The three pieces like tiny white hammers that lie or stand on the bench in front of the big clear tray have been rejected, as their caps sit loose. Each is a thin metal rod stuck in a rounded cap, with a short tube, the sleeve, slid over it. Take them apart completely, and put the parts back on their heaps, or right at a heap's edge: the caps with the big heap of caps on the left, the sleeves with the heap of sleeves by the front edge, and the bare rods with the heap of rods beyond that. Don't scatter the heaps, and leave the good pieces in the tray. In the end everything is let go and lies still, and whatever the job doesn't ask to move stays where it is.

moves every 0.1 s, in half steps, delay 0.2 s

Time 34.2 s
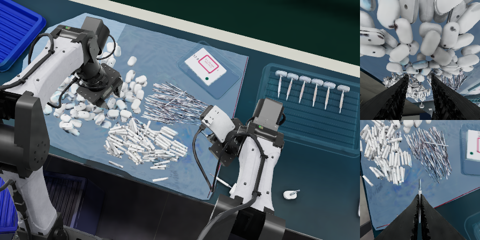C569 R519707316457582538566499575005 L453710343518598490562496578044

L489524499495504506500
L494498500
L497472499
L526458490497500499495
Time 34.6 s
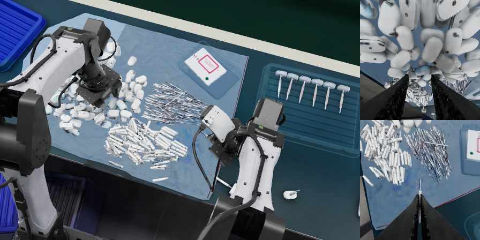C569 R519707316457582538566499575005 L452713343515598489564499576044

L552450480497498497495
L551454476495496497494
L570460464494496495494
L579462463494492494494
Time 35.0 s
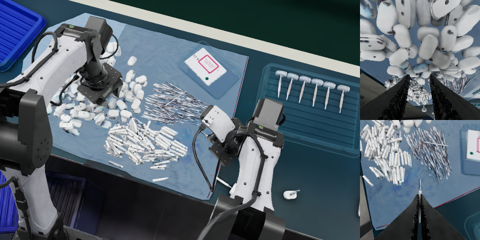C569 R519707316457582538566499575005 L454711343514598489566499575039

L590462460493490492494
L572462467496490493494
L574460469495490489494
L578460468492488488494
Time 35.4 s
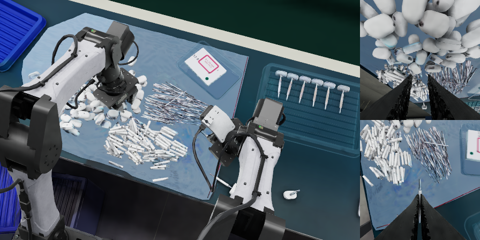C569 R519707316457582538566499575005 L464711338513598487568501574030

L593460463491488486494
L577464466492490488495
L579472465485490486500
L582476466482488483500
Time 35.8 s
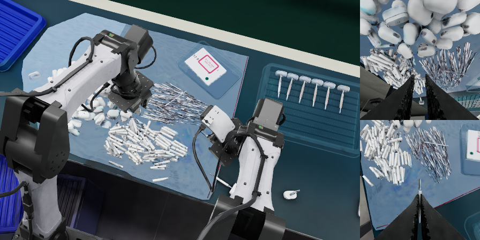C569 R519707316457582538566499575005 L477708334516598486568499573021

L596478464479488479500
L578484461480492483500
L582484460478492482500
L585480463477490480500
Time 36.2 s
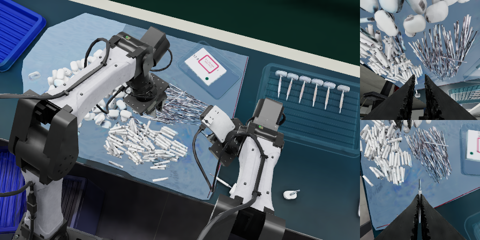C569 R519707316457582538566499575005 L486707332522596483567498574021

L599480463474490477500
L581480463478492482500
L574484460478492484500
L565486461481492485500
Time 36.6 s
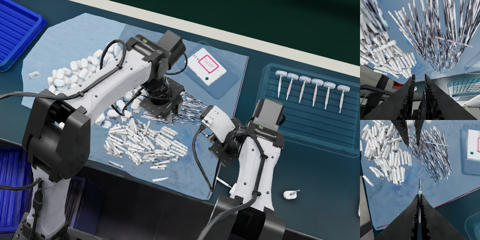C569 R519707315457582538566500575005 L498708328529593477567498574021

L567486467483492486500
L566488469485494486500
L558486478488494487500
L550486480490492488500
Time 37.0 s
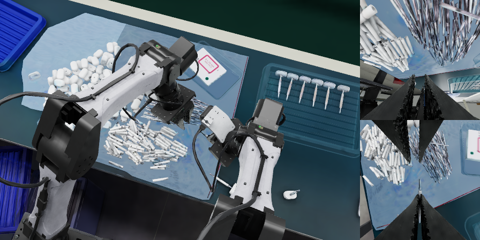C569 R519707315457582538566500575005 L505709323532591472566500575021

L545486484493492490500
L543488483493492490500
L540490479493494490500
L537494478491494492500
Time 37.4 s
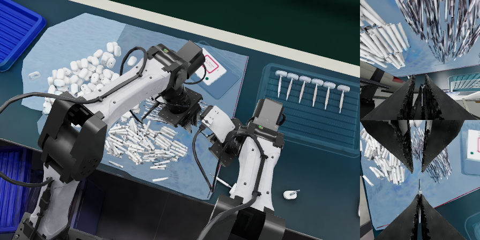C569 R519707315457582538566500575005 L508709322533590471566500575021

L534496475491494492500
L530496476490494495500
L525496478490496495500
L519494481490496495500
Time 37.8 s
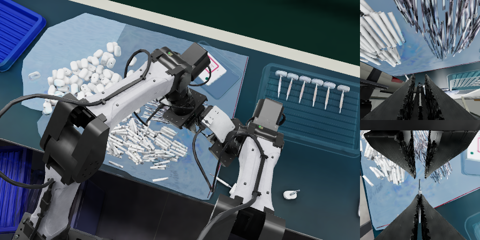C569 R519707315457582538566500575005 L511709321535590472566498576021

L518494484490494495500
L518494484490496495500
L518494484490496495500
L514494485490496495500
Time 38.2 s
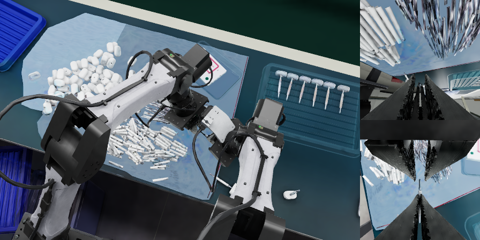C569 R519707315457582538566500575005 L512709321535590472565498576020

L511496488492498496500
L506496494
hold
hold
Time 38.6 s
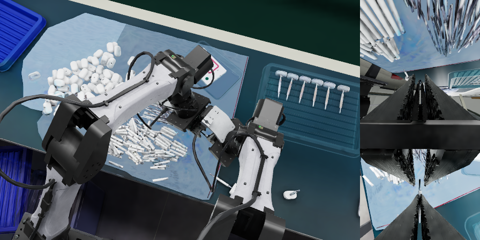C569 R519707315457582538566500575005 L513709319537588469564500577020

hold
hold
R500500500500500500509 L501498502503500501495
L501498502503500501495
L501498502503500501495
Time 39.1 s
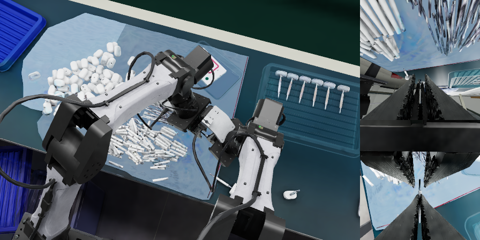C569 R519707315457582538566500575006 L514709318538587468564501577019

L499498504502500499495
L499498504502500499495
L497498505502500499495
L497498505502500499495
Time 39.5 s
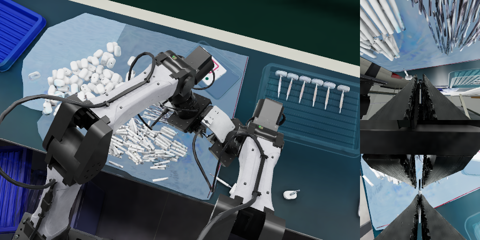C569 R519707315457582538566500575006 L514709318537587468564501577011

L499498504502500499495
L499498503503500501495
L497498503
L497498503
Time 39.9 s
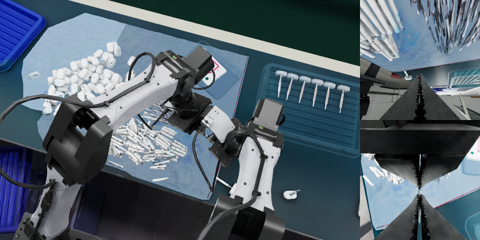C569 R519707315457582538566500575006 L514709318538587469564500577002

L497498503
R502500499 L493500504501500502509
R503500497 L489500505
R506500494 L483500512
R510500491 L478500515
R513502488 L470498520
R517502486 L465498523
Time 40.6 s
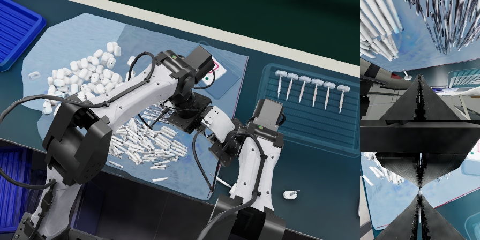C569 R519707315457582538565499576006 L514709319538587469564500577002

R512502486 L470500518
R510502484 L471502515
R510502484 L474502510
R510502484 L474502510
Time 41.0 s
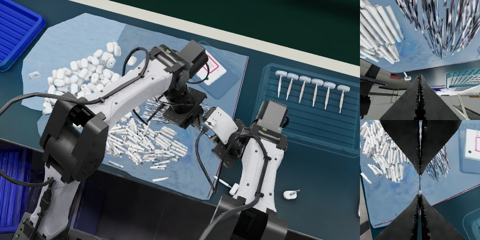C569 R521708315457581539565498576006 L511708322538587470563499577002

R511502482 L473502513
R511502480 L470502511
R511502480 L472502511
R507502481 L475504506
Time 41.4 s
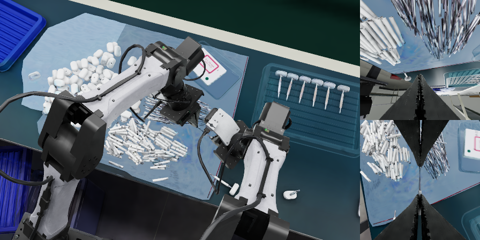C569 R522708314457581540565497576006 L509707324538588471563498577002

R503502482 L478506503
R501502483 L480508498
R501500483 L484508496
R501500483 L484508496
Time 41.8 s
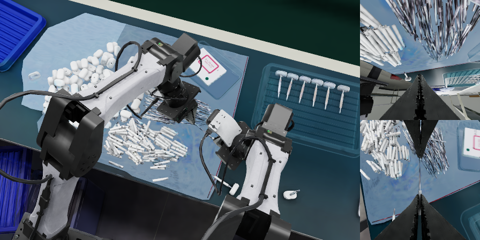C569 R523708314457581540565496576006 L508707326538588471563498577002

R500500485 L484506496
R497500490 L485506498
R498498494 L487506498
L493506498
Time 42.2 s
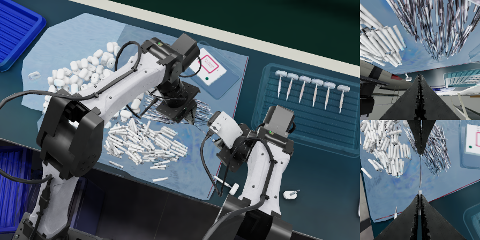C569 R523708312457581539565499576006 L507707325538588470564499577002

L497502497
R501496502
R501496502
R501496502
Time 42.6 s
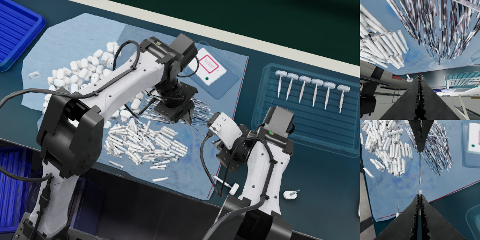C569 R523709312456581538565500576006 L506708325537588469564500577002

R501496502
R501496502
R501496502
R501496502
R483498505501492497507 L496502514500490500500
R465498509501482497500 L488506529503482501500
R441498512502468499500 L481508552504470505500
R423500515502456499500 L474514571506460506500
R415500524501460497500 L473516582509456510500
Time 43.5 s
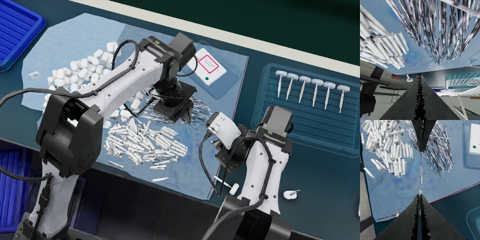C569 R519709312455582536561499579006 L504708327537588470561501579002

R413504531499466498500 L478520584509454510500
R430508526497478499500 L488518569509464508500
R434510529497488497500 L495518558509470503500
R433512533494498494500 L500520548509476503500
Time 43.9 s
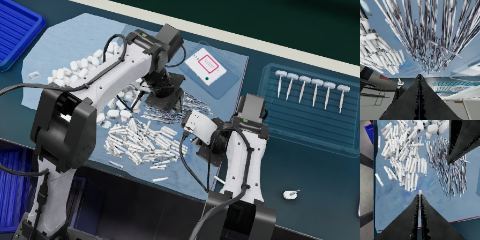C569 R507708314449582528545498589006 L499710336538590477547503588002

R427512541496502493500 L501522544509480501500
R424514551498504492500 L501530535507484502500
R430514557501508491500 L503536529506488500500
R458522555502510493500 L503534522506490500500
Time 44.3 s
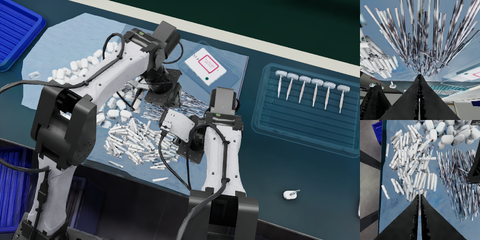C569 R495709314450584521539501592006 L498712340538591482539502592002

R481528548505510494500 L501534516504492501500
R498528542505510496500 L500526515504492501500
R504526539506508498500 L500520515504492501500
R500520534506506498500 L500516513503492501500
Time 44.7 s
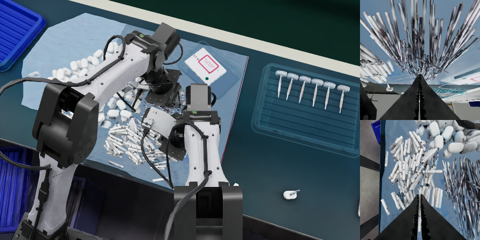C569 R487712316452586519539502592006 L499715342538591484537501593002

R500518527504504499500 L500514513503494501500
R499516523504504499514 L500514513503494501514
R498516521502504499509 L500514513503494501511
R498516521 L499512511503494501505
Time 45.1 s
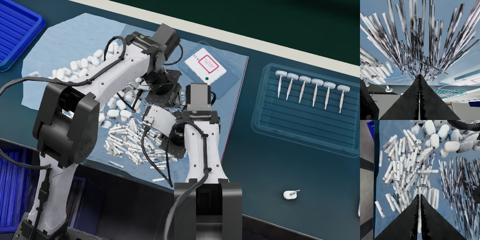C569 R488712318453586521540500592010 L499716342538591484537501593007

R498516520 L499508509
R499512517 L499504504
R498504515
R500498513
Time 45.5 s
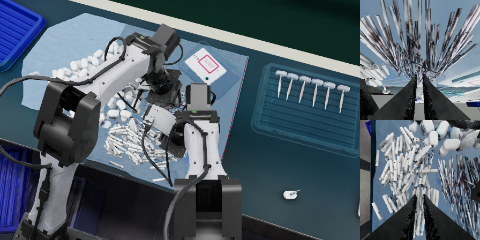C569 R488714319453586521541501591015 L499717343538591486535500594013

R501480510 L499484498
R500462508 L501466497
R511448496501500496532 L496444495500504500540
R523438480498502492532 L494422494501506502540
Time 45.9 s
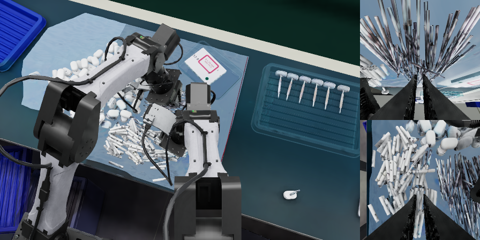C569 R488714320454586522542499591015 L499717343538591486534500594013

R545450450489504485519 L484420488504514505522
R566456436487506479500 L474426483504524507500
R575464433488508476500 L467434475505528509500
R579476425485506473500 L463432476507534508500
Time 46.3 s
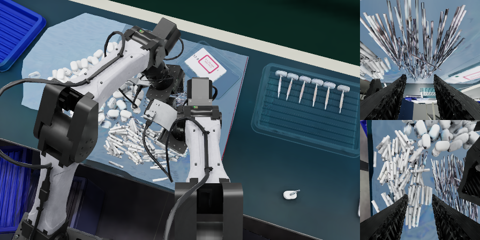C569 R491710320458588523544498590047 L498712344537592485535501594053

R576486416481504472500 L461432474509536510500
R574494406479504473500 L461428476511538509500
R576496401477504472500 L461424476513540509500
R578494400477502472500 L459418477514540506500
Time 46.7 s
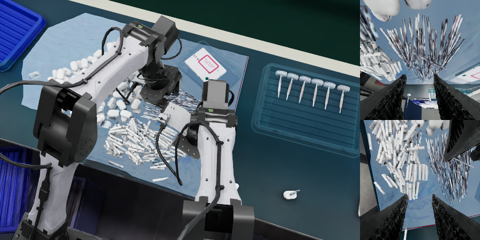C569 R504707314472594522551496586047 L493710341528594481548504588053

R575494405477502474500 L461414476516540505500
R573498404475502474500 L461414476516540505500
R565502407476502476500 L461420476514538506500
R556502411477500480500 L464426478512534505500
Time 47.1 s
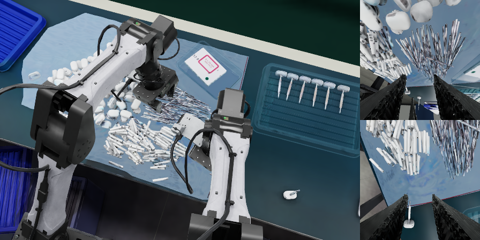C569 R516707305485598516555495583047 L488706339521596481561503579053

R549500420478498482500 L468432478512530505500
R530496434484496488500 L476438482511524503500
R521498439484496490500 L478440482511522501500
R517500440485496492500 L479444479509520501500
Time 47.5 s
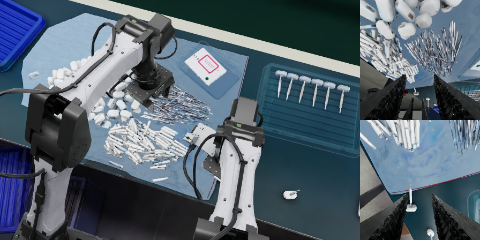C569 R524708300494599510558495582047 L485703338516597482569502573053

R518500442485496492500 L478446477507518502500
R516498445486496494500 L478450477505518503500
R513498448488496495500 L480452477504516501500
R512498450488496495500 L480452477504516501500
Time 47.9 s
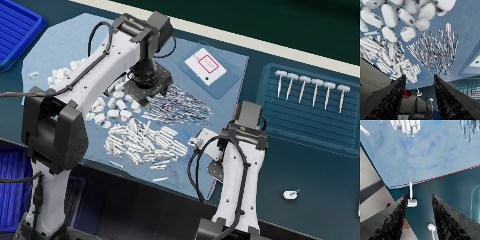C569 R527710297498600507558495581047 L484701338514598484572501569053

R512498450488496495500 L480450477504516501500
R512496452490496495500 L481450479504516501500
R507494456491496497500 L483452480504514501500
R503492461491496497500 L483454480504510501500
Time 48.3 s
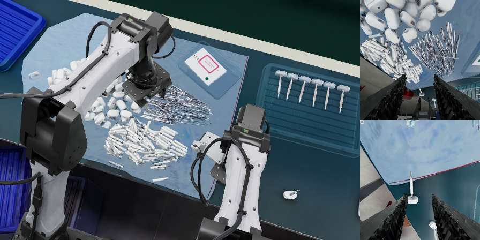C569 R529711294500600505559496581047 L482700337513598484575501566053

R500490466493494498500 L486454481504510501500
R498490467493494498500 L488454481504508501500
R496490468494494500500 L488454483504508499500
R496490468494494500500 L491460484504508499500
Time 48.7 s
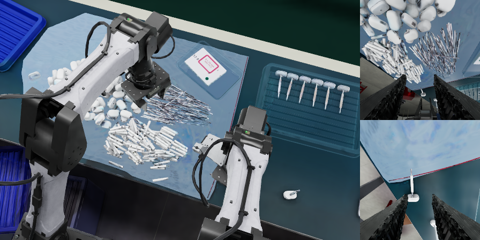C569 R530711293501600504559496581047 L482700336512598484576502565053

R497492470494496500500 L495474489502506499500
R497496476492498500500 L498492492
R498500482494498502500
R499502490 L503504501
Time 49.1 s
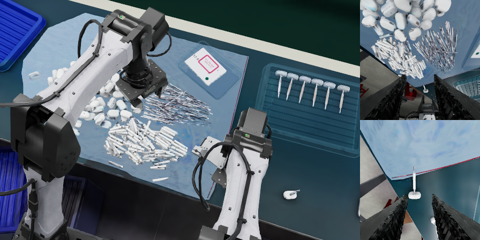C569 R530710291502600504557496582047 L480694335512598485578500562053

R498502494 L503504503
L503504503
L503504503
L503504503
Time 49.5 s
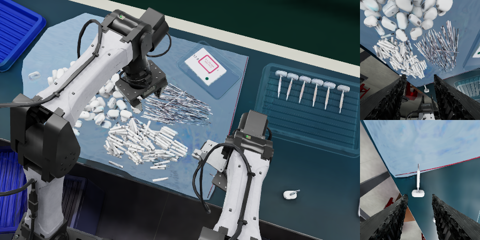C569 R530710289501600501557498582047 L480694334512598485579500562053

L503504503
L503504503
L501504504
L501504504
R497508503492502488495 L501504504503508501500
R493518504485502478495 L503504503508518504500
R489528504478504469494 L501504504513530507500
R490536503472506465494 L501504504515540508500
R497540503471510461494 L505502503518546509500
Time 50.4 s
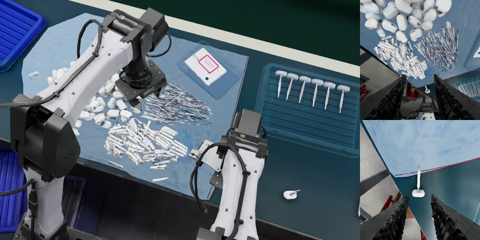C569 R529710289507600499555497583042 L479694335510598486581500559053

R502534506472512458494 L505502503519550509500
R507528510484512467494 L504500505523550506500
R512526511493510479495 L502500506525552505500
R513524507498510486500 L503490510528552502500
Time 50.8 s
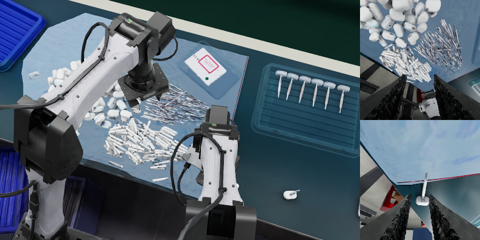C569 R525717289525596483554501584033 L479696334501599490592503539053

R511526509499506490500 L506482513531552499500
R507530510498506494500 L509480514532552496500
R507530508498504494500 L509482514532552494500
R505526509501504496500 L512484517532554494500
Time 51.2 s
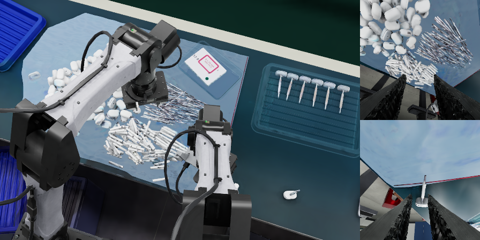C569 R526719289528594482556500583031 L478696334497600498599503516053

R504524507501504496500 L514484519531554492500
R504522507501504496500 L516484518531550492500
R504520507499504496500 L516484518529544491500
R504520507499504496495 L518482517524532490500
